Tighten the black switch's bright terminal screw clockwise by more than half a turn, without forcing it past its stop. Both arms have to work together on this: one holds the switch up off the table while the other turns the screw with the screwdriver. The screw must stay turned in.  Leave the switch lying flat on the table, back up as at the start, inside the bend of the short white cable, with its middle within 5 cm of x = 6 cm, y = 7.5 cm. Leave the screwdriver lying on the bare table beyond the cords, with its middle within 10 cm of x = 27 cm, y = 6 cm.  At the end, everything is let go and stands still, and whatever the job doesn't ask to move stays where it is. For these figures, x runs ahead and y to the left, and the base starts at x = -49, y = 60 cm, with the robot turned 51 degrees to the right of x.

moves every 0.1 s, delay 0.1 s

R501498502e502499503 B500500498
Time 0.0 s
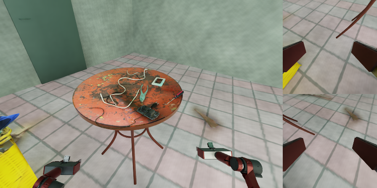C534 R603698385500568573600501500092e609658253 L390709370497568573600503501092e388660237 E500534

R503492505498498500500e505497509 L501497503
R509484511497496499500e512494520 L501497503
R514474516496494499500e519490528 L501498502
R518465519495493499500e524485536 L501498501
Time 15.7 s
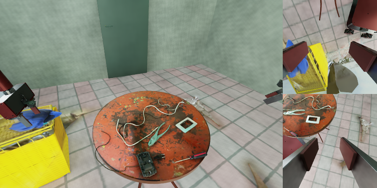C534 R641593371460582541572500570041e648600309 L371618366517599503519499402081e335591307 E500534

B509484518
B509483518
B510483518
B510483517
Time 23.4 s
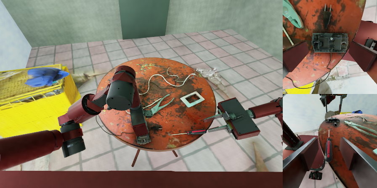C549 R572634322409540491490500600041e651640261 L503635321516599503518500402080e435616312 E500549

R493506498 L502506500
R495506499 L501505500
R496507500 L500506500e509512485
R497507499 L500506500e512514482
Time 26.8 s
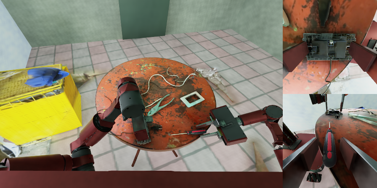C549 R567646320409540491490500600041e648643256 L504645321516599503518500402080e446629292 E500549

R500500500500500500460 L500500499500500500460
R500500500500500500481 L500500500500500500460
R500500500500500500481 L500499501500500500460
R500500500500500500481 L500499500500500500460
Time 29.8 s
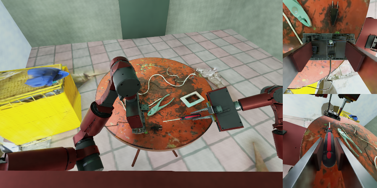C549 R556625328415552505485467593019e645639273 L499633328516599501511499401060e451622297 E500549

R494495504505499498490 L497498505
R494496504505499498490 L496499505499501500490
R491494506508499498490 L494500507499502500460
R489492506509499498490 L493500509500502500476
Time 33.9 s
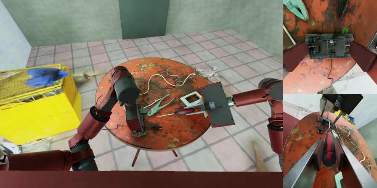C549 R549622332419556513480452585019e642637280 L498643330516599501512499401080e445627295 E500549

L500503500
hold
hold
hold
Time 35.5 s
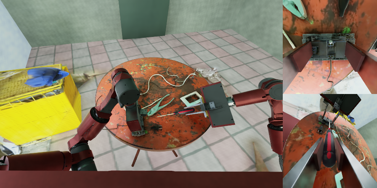C549 R549622332419556513480452585019e641637280 L498645330516599501512499401060e445628295 E500549

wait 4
R496497503504500499490 L500494501
R492495505507499498490 L499488502
R490493506508499497490 L498486502
R490493506508499497490 L499485502
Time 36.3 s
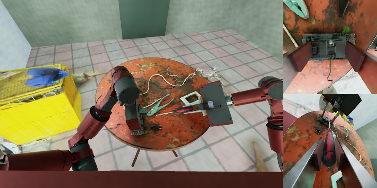C549 R547620334419557516479447582019e640636282 L497643331516599501512499401060e445627296 E500549

R493495505506499498490 L500489502500501500490
R493495505506500498490 L498490503
R491494506508499497490 L496489505500502500490
R490493506508499497490 L496488507
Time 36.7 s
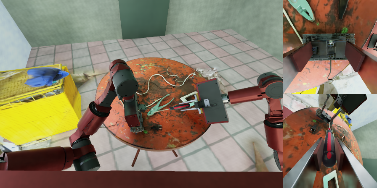C549 R544618336422558522476439576019e638635286 L497638332516599501510499401060e447624298 E500549

R490493507508499498490 L496488507500502500490
R494496504505499499490 L498492504
R494496504505500498490 L496496506500502500490
R492494506508500497490 L493498509499503500490
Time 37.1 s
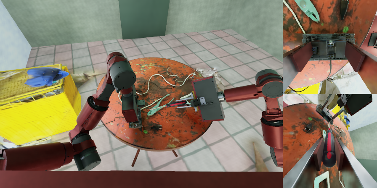C549 R540616338423558527473433569019e636633290 L495634334516599500507499400060e446621301 E500549

R490493506508499497490 L492498511499503501490
R490493506508499497490 L491498511500503501490
R493495504506499498490 L494498508
R493495504506499499490 L494499508500502500490
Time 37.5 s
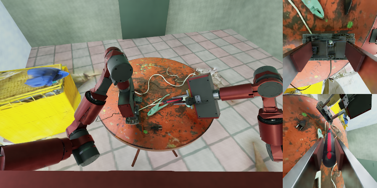C549 R536613341425558532469427561019e633632294 L492633338515599499503498400060e444619304 E500549

R492494506507499498490 L493500510500503500490
R491494506508499497490 L491501511500503501490
R491494506508499497490 L491501511499503501490
R493495504506500498490 L494500508
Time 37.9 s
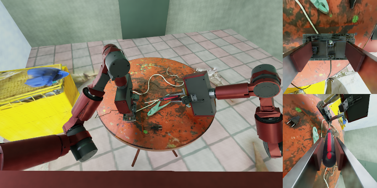C549 R533611343427557538465422552019e631630297 L489633343515599498498498400060e441618307 E500549

R493495504506499498490 L494500508500502500490
R491495505507499498490 L492501510500503500490e487495509
R490495506508499498490 L492501511500503501490
R491496506508498498490 L492501511500503501490
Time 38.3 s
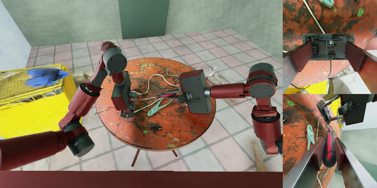C549 R529609346428555543462418543019e629629299 L486634347514599497495497400060e437616310 E500549

R493496504506499498490e490502501 L494501508
R494498503505499498490e489504500 L495500508500502500490
R493499503505498499490 L494500508500503500490
R493499503505499499490 L494500508500503500490
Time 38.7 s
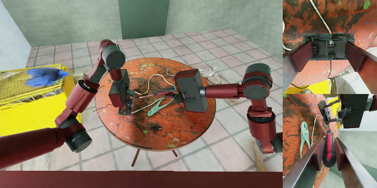C549 R526608347429553546459415534019e626630300 L483634350513599496491497400060e434614313 E500549

R494499502505499499490 L495500507
R494499502505498499490 L496499507500502500490
R495500502504499499490 L496499506
R496500502503499499490 L497500505500501500490
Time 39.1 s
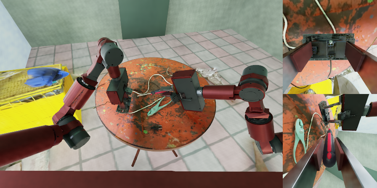C549 R523608349429551549457414526019e625630300 L481635353513599495487497401060e431613314 E500549

R497499502503499499490e493504498 L498500504
R497500501503499499490e493505496 L500498503500501500490
R496502500502499500490 L501497502
R496502501502499500490 L502496501500501499490
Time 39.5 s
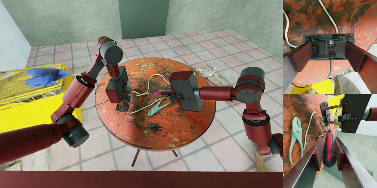C549 R522608349429549550455413521019e623631299 L480634355513599495486497401060e430612315 E500549

R497502501503498499490 L502496501
R497501500502498499490 L502497501501501499490
R498501501502499500490 L502498501
R498501501 L501498501500501500490
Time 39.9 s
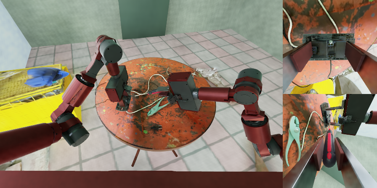C549 R520608349428548550454413517019e623632298 L481633356514599495485498401060e430611316 E500549

R498502500502499500490 L501498500
R497502500 L502497500500501499490
R498501501501499499490 L502497501
R498501501502499499490 L502498501
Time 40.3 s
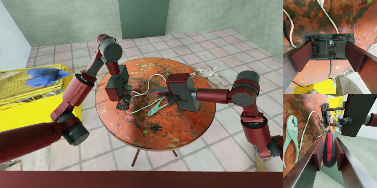C549 R519609349427547550454413514019e623633297 L481633356515599495483498401060e431611316 E500549

R497501500502499500490e498504496 L502498501501501500490
R498501500502499500490 L501497501
R498502500 L501497501500501499490
R498502501502499500490 L502498500
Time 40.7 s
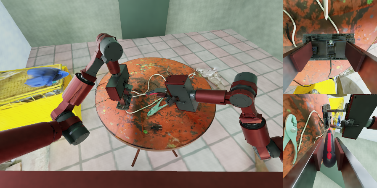C549 R518610349427546550453413511019e623634296 L482632356515599496482499402060e431610316 E500549

hold
hold
hold
hold
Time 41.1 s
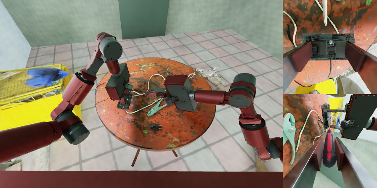C549 R517610349426545550453412509019e623634296 L482631356516599496481499402060e431610317 E500549

hold
R499501499
R498503499
R498504499
R498503499
R498503499
R498503499
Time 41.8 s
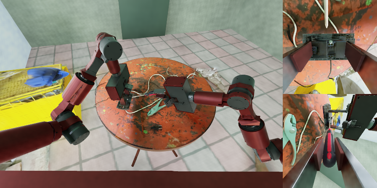C549 R517612349426545550453412509019e623635295 L482631356516599496481499402060e431610317 E500549

R499501499
R499501499
R497502500
R497502500
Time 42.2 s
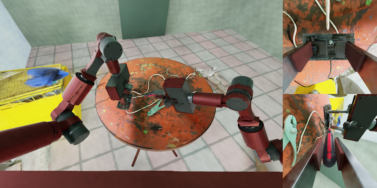C549 R516613349426545550453412509019e623636294 L482631356516599496481499402060e431610317 E500549

R497501500
R497501500
R497501501
R497502501
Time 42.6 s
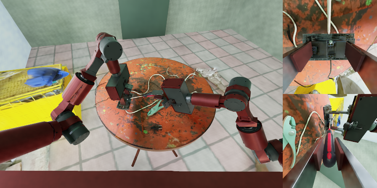C549 R515613349426545550453412509019e622636294 L482631356516599496481499402060e431610317 E500549

R497502500
hold
hold
hold
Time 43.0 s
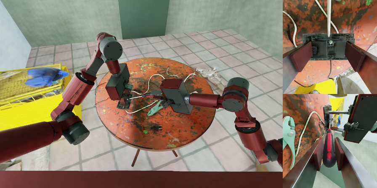C549 R514614349426545550453412509019e621636294 L482631356516599496481499402060e431610317 E500549

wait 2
R499500499
R498500499
R497500499
R497500498
R498500499
hold
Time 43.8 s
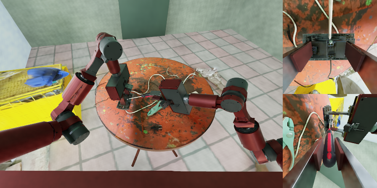C549 R513614349426545550453412509019e620637294 L482631356516599496481499402060e431610317 E500549

hold
hold
R499501499
R498502499
R499501500
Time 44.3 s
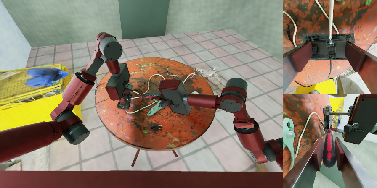C549 R513615349426545550453412509019e620637294 L482631356516599496481499402060e431610317 E500549

R498501500
R497502500
R498501500
hold
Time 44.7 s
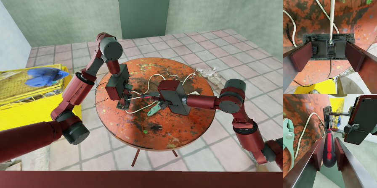C549 R512615349426545551453412509019e619637294 L482632356515599495482498402060e431610317 E500549

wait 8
R500499500493504501490
R500499500486508502490
R498498499485508503490
R498498499485508503490
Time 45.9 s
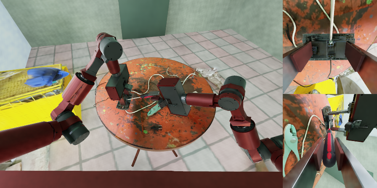C549 R512615349429550550457413525019e614637296 L482632356515599495482498402060e431610317 E500549

R499499500484508503490
R499498500484509503490
R499498500485509502490
R499498500485508502490
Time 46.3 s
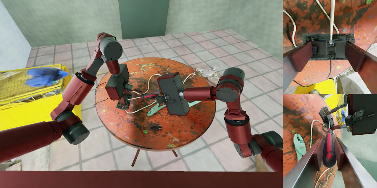C549 R512615349433558546466421551019e605635299 L482632356515599495482498402060e431610317 E500549

R498499499485508503490
R499499500485508503490
R499499500484509503490
R499498500484509503490
